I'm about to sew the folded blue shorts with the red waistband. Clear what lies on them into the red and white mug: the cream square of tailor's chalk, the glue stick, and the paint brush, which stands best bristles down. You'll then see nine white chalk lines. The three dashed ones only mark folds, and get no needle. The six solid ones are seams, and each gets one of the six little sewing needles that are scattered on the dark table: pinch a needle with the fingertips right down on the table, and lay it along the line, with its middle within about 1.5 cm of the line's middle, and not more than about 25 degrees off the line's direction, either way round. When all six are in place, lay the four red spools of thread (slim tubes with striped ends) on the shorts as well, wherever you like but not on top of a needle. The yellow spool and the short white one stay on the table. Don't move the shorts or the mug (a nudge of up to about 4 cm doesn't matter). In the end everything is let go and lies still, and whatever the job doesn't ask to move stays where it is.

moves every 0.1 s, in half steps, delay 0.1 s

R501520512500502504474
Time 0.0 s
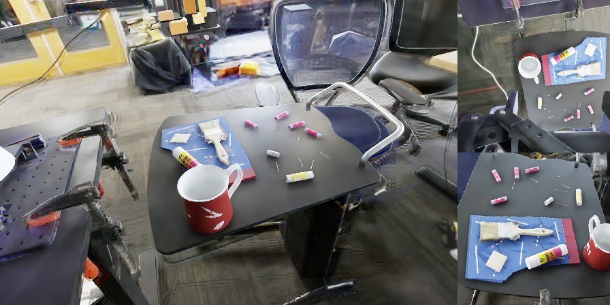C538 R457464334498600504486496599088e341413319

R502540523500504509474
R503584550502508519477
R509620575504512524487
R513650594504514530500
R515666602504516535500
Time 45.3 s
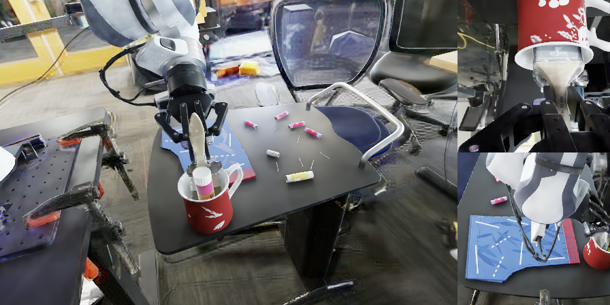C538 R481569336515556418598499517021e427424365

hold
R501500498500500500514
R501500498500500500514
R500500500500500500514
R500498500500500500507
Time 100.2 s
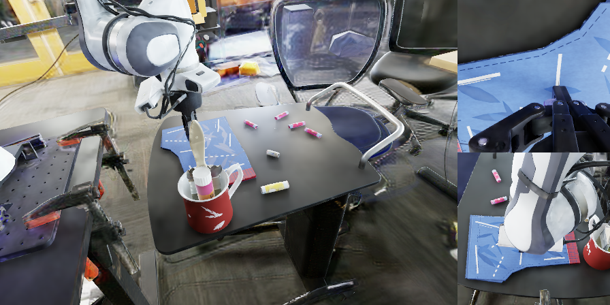C538 R469601388500600498483502599001e438434363

R487500505502506501499
R488500503
R488498501
R491498500
R491498500
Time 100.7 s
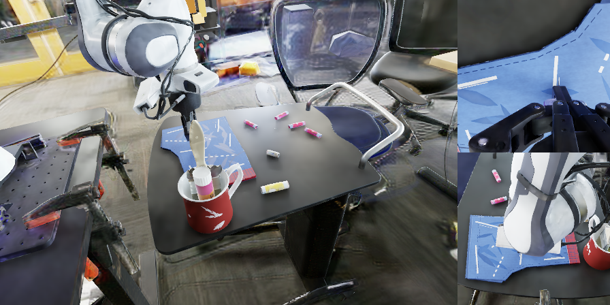C538 R468601389500600499486501599001e438434364

R496496500
R497496501
R499496502
R499496502
hold
hold
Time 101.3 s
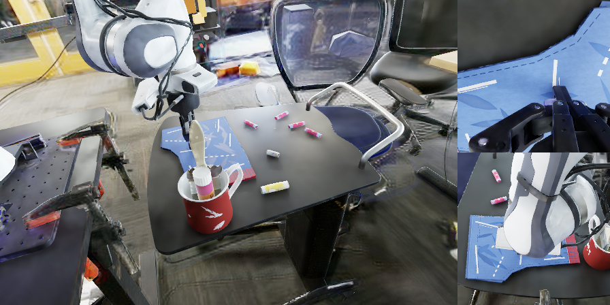C538 R467601389500600499486501599001e438434364

hold
R501496498
R501496498
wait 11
R500498500500500500527
R500496500500500500527
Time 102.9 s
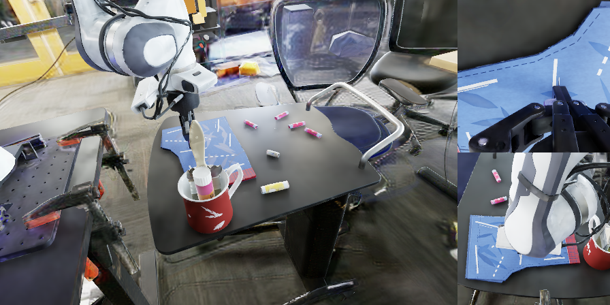C538 R467601389500600499486501599001e438433363

R505476503500502500525
R512456503500502500516
R560450519500506500508
R603452530500508500500
R649468545500512500500
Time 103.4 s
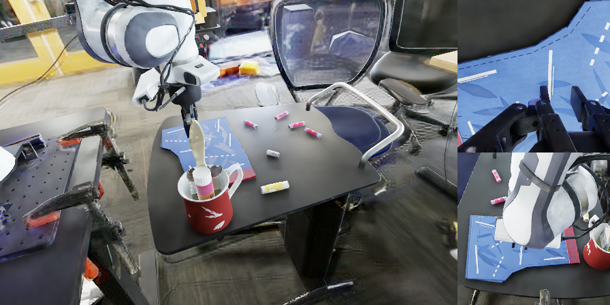C538 R471596390500600499488501599028e438431360

R675488555500514500500
R684506564502512501500
R685522572504512502500
R680536577505512504500
R678544578505512504500
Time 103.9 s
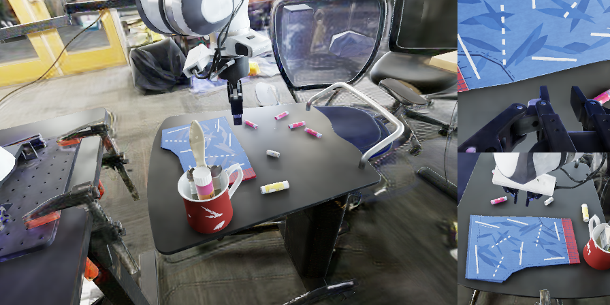C538 R502588397502600498499502600028e442433354

R656558572505508504500
R635572565505506504500
R591584551505502504500
R556592541505500504500
R527576532505498504500
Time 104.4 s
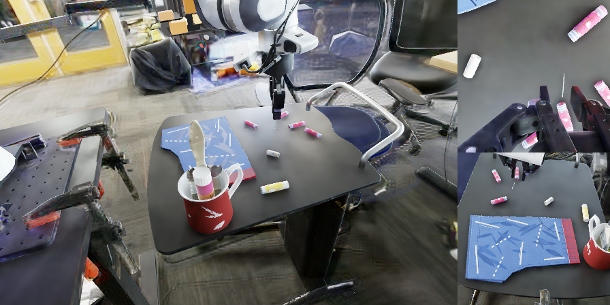C538 R526592405501600498506502600028e451448357

R512556527505496504500
R507536523503494503500
R505524522504494502500
R503520521504494502500
R500522520503494503500
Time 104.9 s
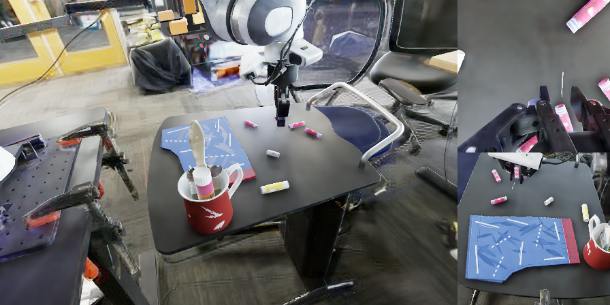C538 R529598407501600498507501600028e454456358

R500522515
R499518511
R502510505
R503504499
R504498495
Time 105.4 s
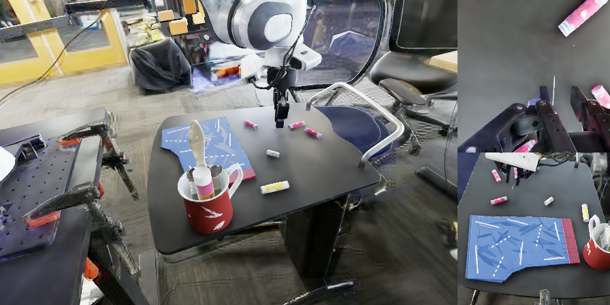C538 R528601409499600500505500600028e454458359

R503496495
R501496494
R498496495
R497496497
R496496498
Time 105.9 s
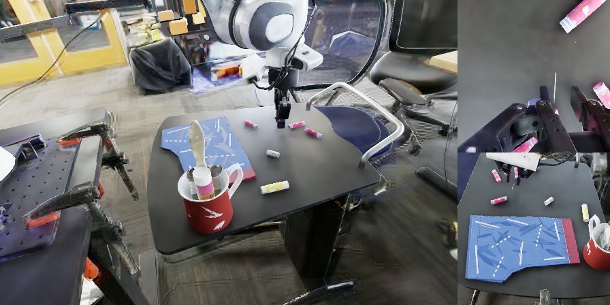C538 R529601409499600500505500600028e455459359

R496496498
R496496498
R496496498
R496496498
R496496498
R497496497
R497496497
R496498498
R496498498
R496500498
hold
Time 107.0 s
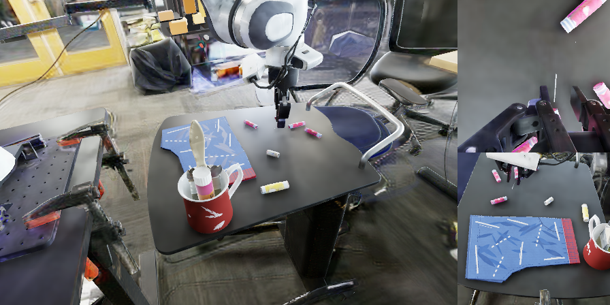C538 R529601409499600499505501600028e454458359

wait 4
R502504501
R504510500
R504514500
R504518502
R503520503
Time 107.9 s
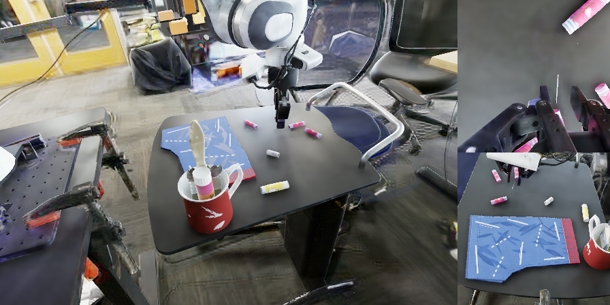C538 R528601408499600499505501600028e454458359

R505522504
R505524504
R506524505
R508524506
R509524509
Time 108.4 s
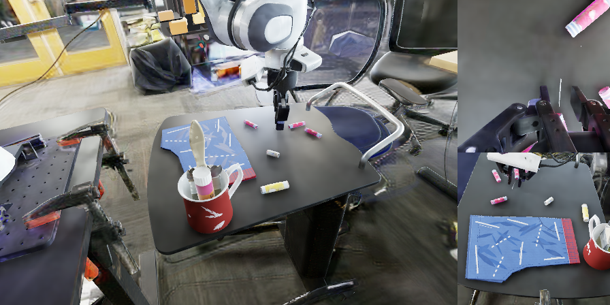C538 R528602408499600499505501600028e454459359

R511526510
R511526510
R513526510
R515526511
R516524512
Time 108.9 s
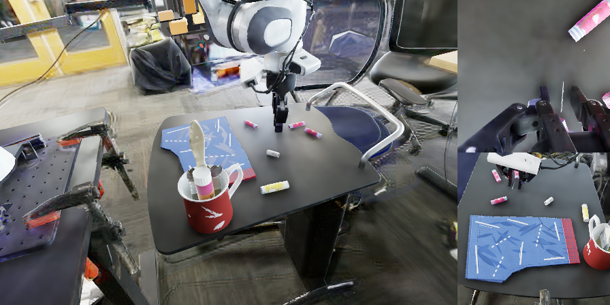C538 R527603407498600498505502600028e455459359

R518522513
R518520513503500495500
R520518514503500495500
R516518512
R512518508
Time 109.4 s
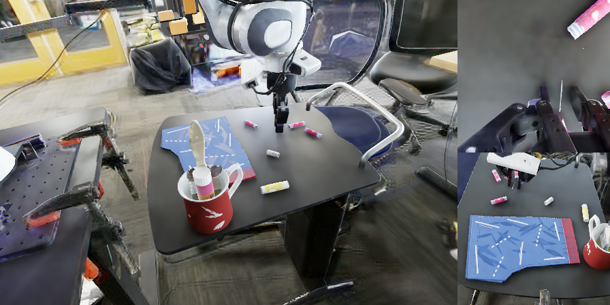C538 R528604408499600499505501600028e455460360

R505518503
R502518501
R498518499
R500500500
hold
R498498499
R496496498
R496494498
R496492498
R496490498
R495488497
R495486497
R495488497
R495490497500500500472
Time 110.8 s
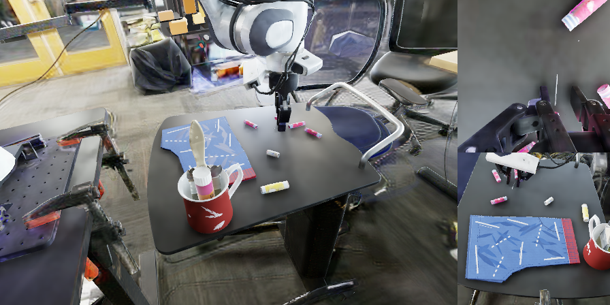C538 R530604409500600499504501600028e455461360

R495494497500500500472
R494494495500500500475
R493494492499500502485
R492494488499500502493
R492494488
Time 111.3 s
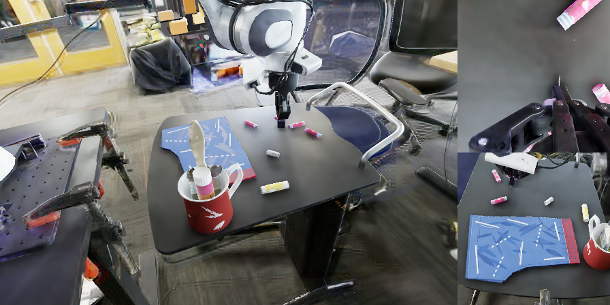C538 R530604410501600500504500600001e455461360

R492494488
R492494488
R491472487
R488448488
R444426492498494504499
R401406496498486504499
R343410502498476504499
R301422502497470503499
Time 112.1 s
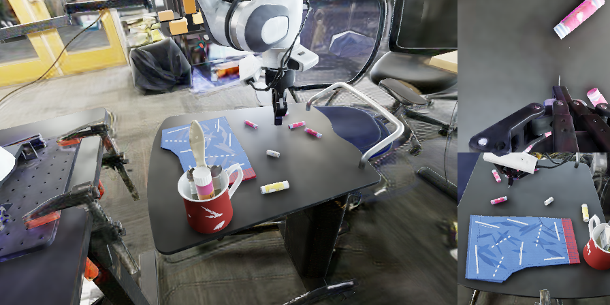C538 R526601412501600501502499600001e453457361

R274436499497466503499
R265446493497466503499
R265450488497468501499
R271450484497468501499
R286450482496470500499
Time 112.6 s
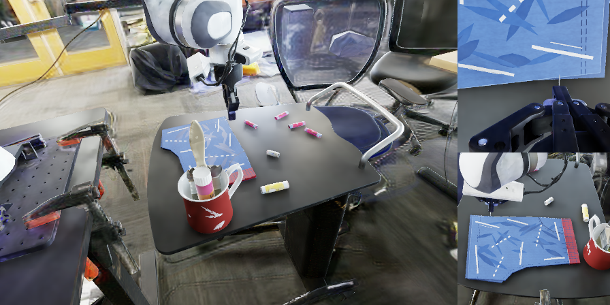C538 R490598418499600501480498598001e444442365

R303450479496474498499
R341464477496478498499
R372478476496484498499
R418490473496490498499e452468522
R451496473497494497499e467480518
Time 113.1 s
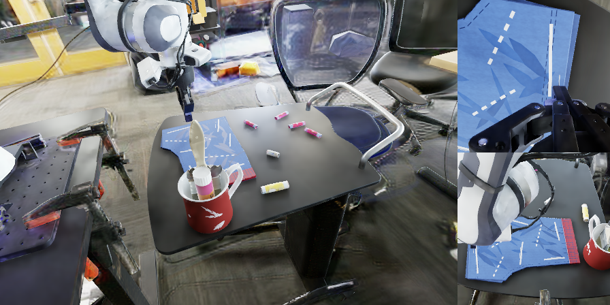C538 R460598420498600501465499594001e434435372

R472498476
R481500480
R483496483
R485490484
R486484487
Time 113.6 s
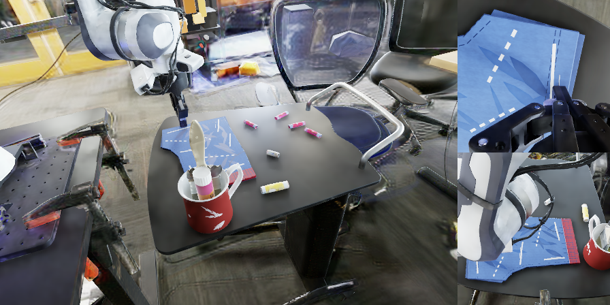C538 R456602418500600500463500593001e431436376

R487482490
R486480491
R486480491
R487480490
R487480490
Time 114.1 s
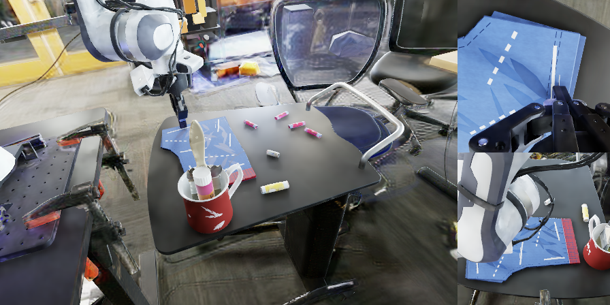C538 R456602418500600500463500593001e431436376

R491482491
R494486493
R497492497
hold
hold
